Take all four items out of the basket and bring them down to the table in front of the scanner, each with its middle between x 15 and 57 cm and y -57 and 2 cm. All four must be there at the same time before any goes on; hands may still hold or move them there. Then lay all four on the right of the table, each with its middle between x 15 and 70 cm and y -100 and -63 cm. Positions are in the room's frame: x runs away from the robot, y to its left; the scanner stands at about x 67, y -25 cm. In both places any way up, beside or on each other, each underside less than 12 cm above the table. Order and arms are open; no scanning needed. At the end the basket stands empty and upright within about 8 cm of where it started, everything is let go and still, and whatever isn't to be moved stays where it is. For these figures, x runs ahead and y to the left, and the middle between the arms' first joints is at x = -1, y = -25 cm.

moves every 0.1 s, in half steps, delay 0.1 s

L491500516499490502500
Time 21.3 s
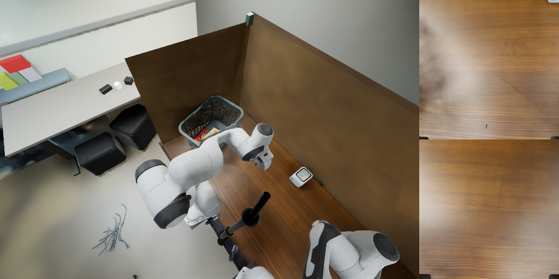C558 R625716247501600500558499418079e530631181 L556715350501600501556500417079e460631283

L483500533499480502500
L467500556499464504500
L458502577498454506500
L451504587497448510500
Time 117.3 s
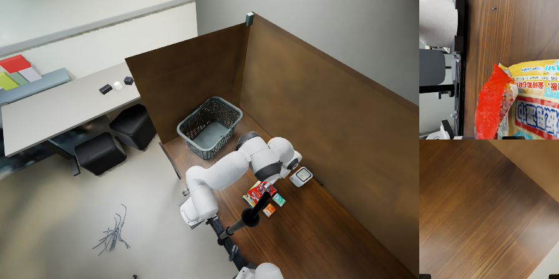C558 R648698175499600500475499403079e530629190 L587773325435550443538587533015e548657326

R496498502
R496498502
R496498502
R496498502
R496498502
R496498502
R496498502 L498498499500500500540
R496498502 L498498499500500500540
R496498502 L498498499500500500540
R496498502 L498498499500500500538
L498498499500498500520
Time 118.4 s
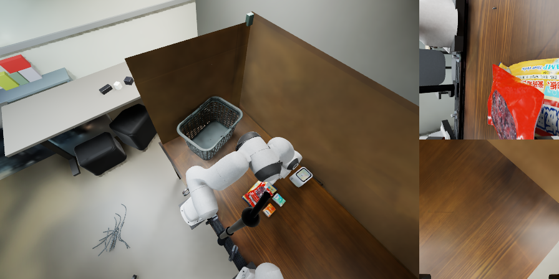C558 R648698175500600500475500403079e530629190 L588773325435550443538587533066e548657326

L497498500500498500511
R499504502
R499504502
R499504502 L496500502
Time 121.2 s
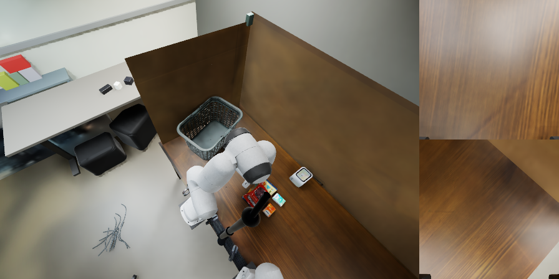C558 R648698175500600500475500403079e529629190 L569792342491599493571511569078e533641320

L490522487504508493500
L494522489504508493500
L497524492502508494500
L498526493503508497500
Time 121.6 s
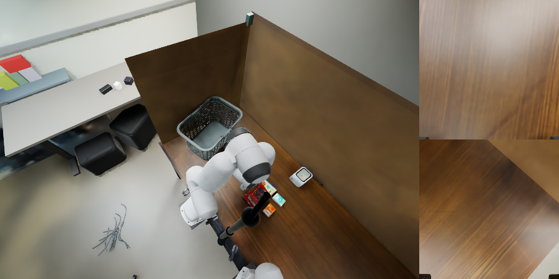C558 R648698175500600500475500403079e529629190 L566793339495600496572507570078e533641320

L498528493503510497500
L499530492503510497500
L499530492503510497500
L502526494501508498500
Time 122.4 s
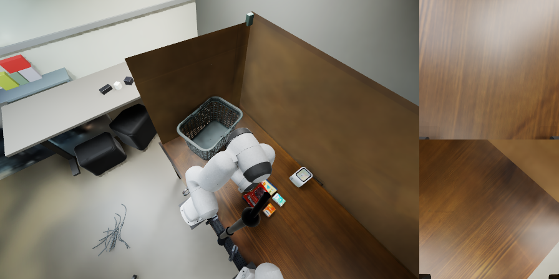C558 R648698175500600500475500403079e529629190 L564795337497600498572504569078e535642321

L510518503500506500500
L511514502
L513510503
L511506502
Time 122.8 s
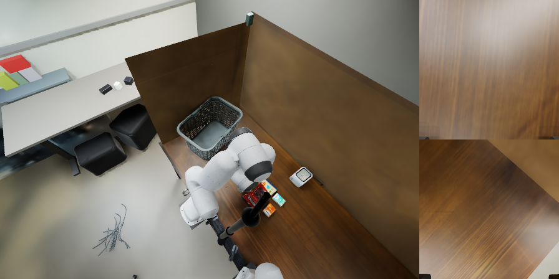C558 R648698175500600500475500403079e529629190 L564797338497600498574504567078e536644322

L507502501
hold
L500496497
L497496497
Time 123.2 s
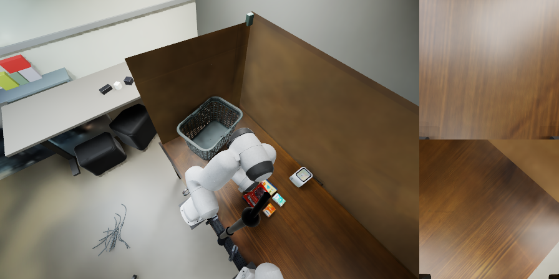C558 R648698175500600500475500403079e529629190 L565798338497600498574504567078e537645323

L497496497
L498496499
L498496499
L497496500
L497496500
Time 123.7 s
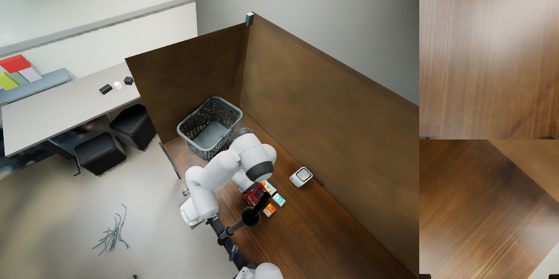C558 R648698175500600500475500403079e529629190 L566798338497600498574504567078e537645322

L496496502
L496496502
L512496486499498502500
L526496470497496503500
L547496448
L566496433494496500500
L577496426496496499500
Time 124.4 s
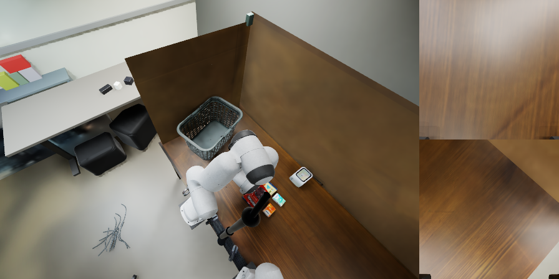C558 R648698175500600500475500403079e529629190 L570798333497600498574504567078e538645318

L578498427494496498500
L561500444494496500500
L561504444494496500500
L565506443494496500500
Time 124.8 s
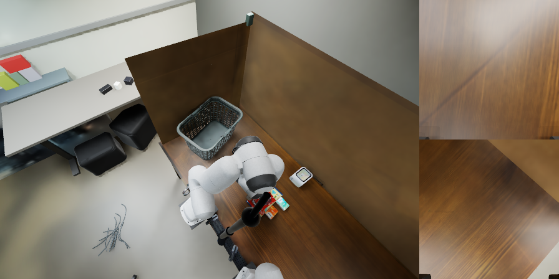C558 R648698175500600500475500403079e529629190 L579796323498600496574504567078e540645311

L556508453496496502500
L561512447496496502500
L566514441496494502500
L557516452496494502500
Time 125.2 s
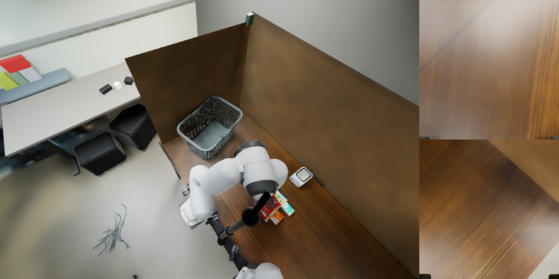C558 R648698175500600500475500403079e529629190 L586795315499600495574504567078e541645307

L563518446496496502500
L565518443496496502500
L556518453
L563518446496496502500
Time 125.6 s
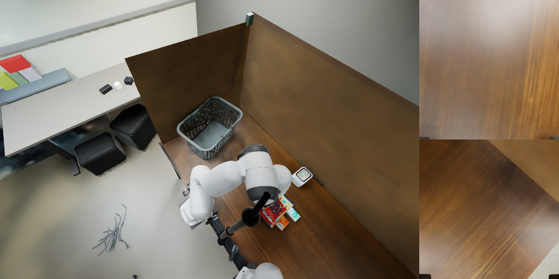C558 R648698175500600500475500403079e529629190 L593795308500600493574505567078e543646303

L568520442496496502500
L557520452496496502500
L563520446
L566522441497494500500
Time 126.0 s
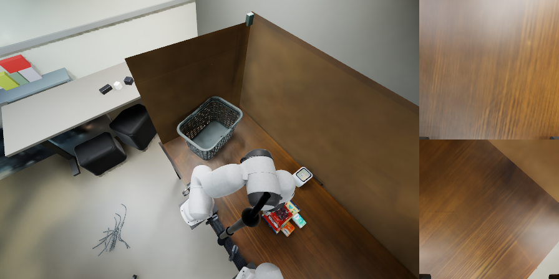C558 R648698175500600500475500403079e529629190 L602795299501600492574505567078e544648299

L557522452499494502500
L563522446497496500500
L568522442
L557524452497496503500
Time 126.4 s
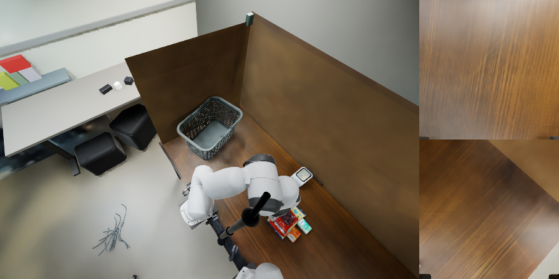C558 R648698175500600500475500403079e529629190 L610795292503600490574504567078e546651295

L564526447497496503500
L568526442
L557528452
L563528446497496503500
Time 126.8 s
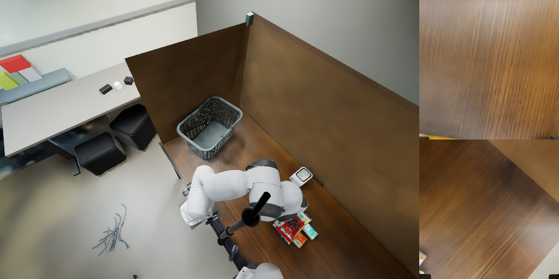C558 R648698175500600500475500403079e529629190 L617794285504599489573505568078e548653291

L567530444
L555530455
L560530452499498502500
L564532447497498500500
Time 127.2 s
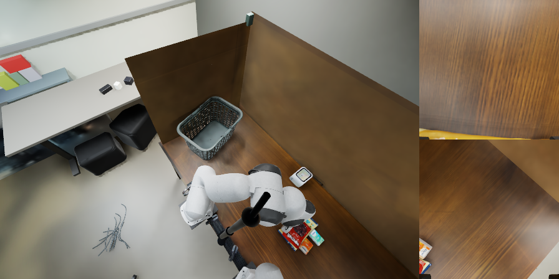C558 R648698175500600500475500403079e529629190 L625794276505599487573505568078e550657287

L572532441
L577532435498498499500
L581532430498498499500
L581534430498498499500
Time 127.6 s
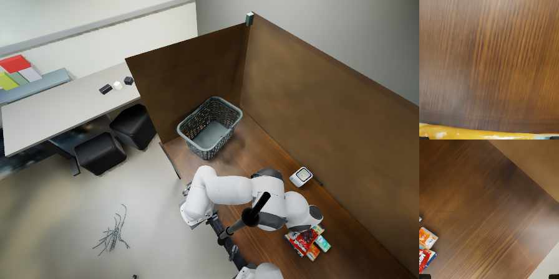C558 R648698175500600500475500403079e529629190 L634793267508599485573505568078e552661284

L580534432498498499500
L580536434498498499500
L582536436
L582536436501498498500
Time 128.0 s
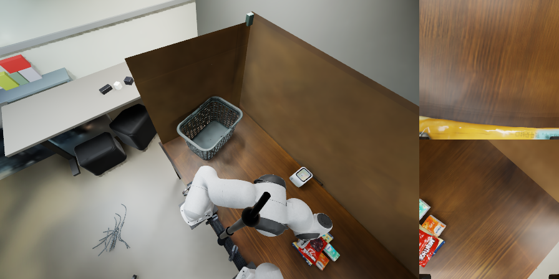C558 R648698175500600500475500403079e529629190 L644793256510598482573505568078e555667280

L583536437501500498500
L583536437500500497500
L582536439
L582536441501498498500
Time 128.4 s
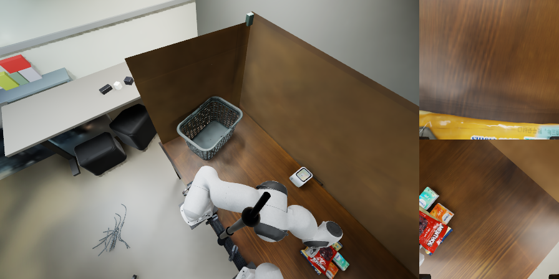C558 R648698175500600500475500403079e529629190 L655793245513597479573505568078e557675276

L578536446503498497500
L576536452
L569536457503498497500
L564536463
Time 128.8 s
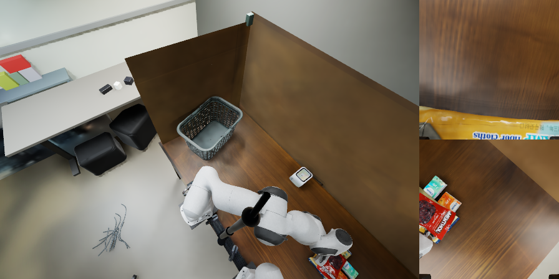C558 R648698175500600500475500403079e529629190 L664793235515596477573505568078e559684273

L559536469
L555536473504498498500
L550536479504498498500
L544536483505496497500
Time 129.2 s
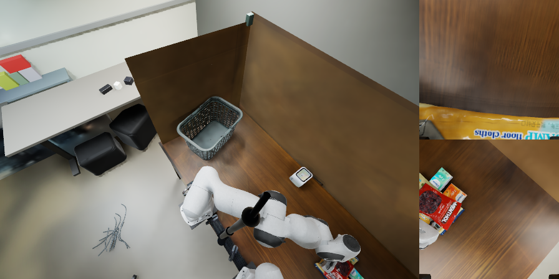C558 R648698175500600500475500403079e529629190 L669793230516596476573505568078e561691271

L532536496506496500500
L522538505507496501500
L514536512507496501500
L510536516509496502500
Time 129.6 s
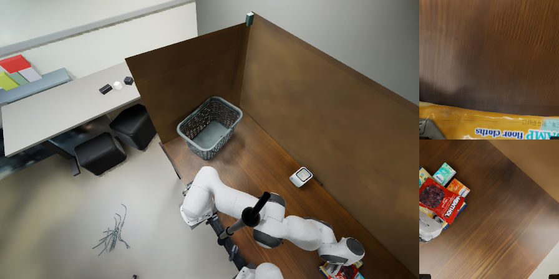C558 R648698175500600500475500403079e529629190 L673793226517595475573505568078e561697271

L497522534509496502500
L484508552509496502500
L479486561507498501500
L474468570507498501500
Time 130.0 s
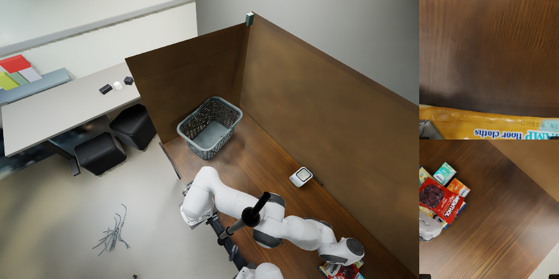C558 R648698175500600500475500403079e529629190 L673794227518595476573504569078e561696271

L473452572
L475438566
L477432554
L476432546
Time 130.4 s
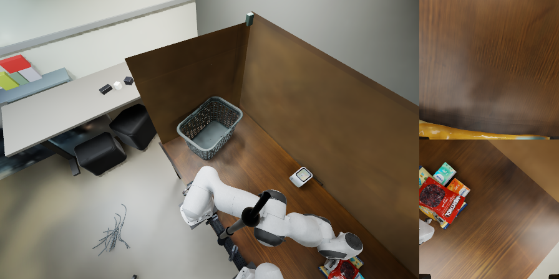C558 R648698175500600500475500403079e529629190 L672789234518596478572503570078e561689273

L478440541
L477448539
L480464533
L481476528
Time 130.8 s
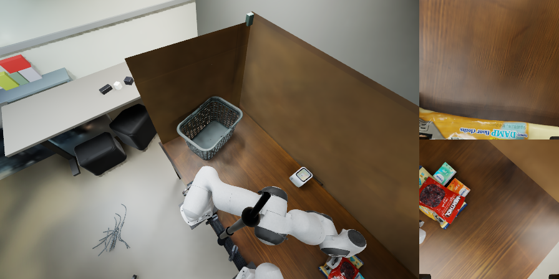C558 R648698175500600500475500403079e529629190 L671782237518596478572503570078e559683274

L483484525
L486488522
L487488521
L490486521
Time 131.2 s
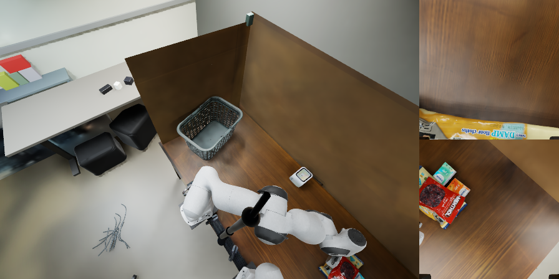C558 R648698175500600500475500403079e529629190 L670782237517596478572503570078e559681274

L492486519
L493490515
L492494506
L496500499
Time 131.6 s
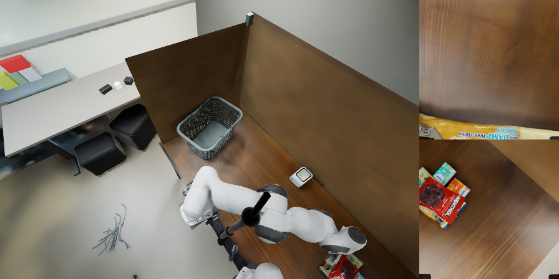C558 R648698175500600500475500403079e529629190 L669779240517596479572502569078e558678275

L498504496
L501506496
L504504498
L506504500
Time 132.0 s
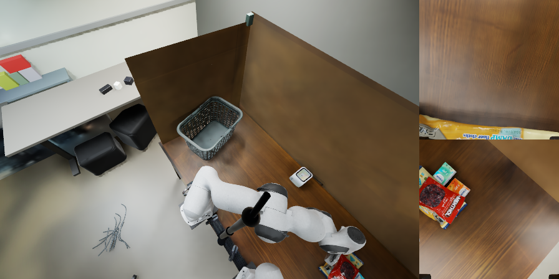C558 R648698175500600500475500403079e529629190 L668780240517596479573503569078e558677276

L506502500
L506502500
L506502500
L506502500
L506502500
L504502498
L504502498
L504502498
L504502498
L504502498
L504502498
L504504498
L504504498
L503504500
hold
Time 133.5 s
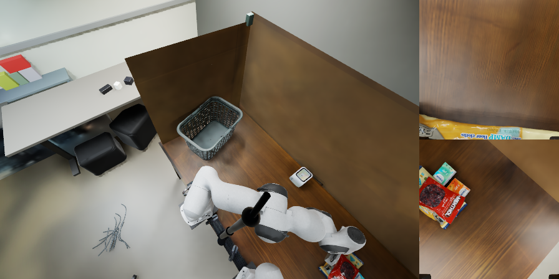C558 R648698175500600500475500403079e529629190 L669780240517596479573502569078e558678275

done
